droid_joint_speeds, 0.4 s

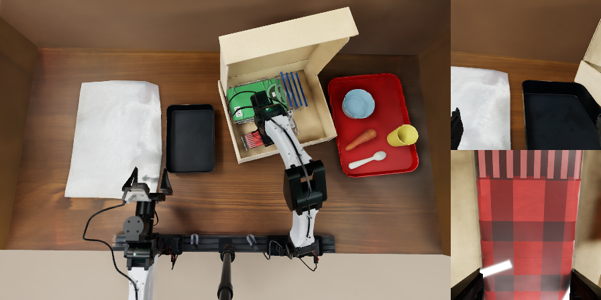R joints 16 127 98 -62 12 85, 408 -163 43, 3 -19 -98, -93 -36 4, 57. L joints 2 1 1 -5 2 -6, 243 242 184, 100 -4 -8, -3 -99 12, 95. Camera 154 0 1056, 18 0 -98, 1 -100 0

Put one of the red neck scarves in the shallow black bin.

[0.07, -0.01, 0.71, -0.74, 0.01, 0.03, 0.58, 0.00, 0.00, 0.00, 0.00, 0.00, 0.00, 0.00]
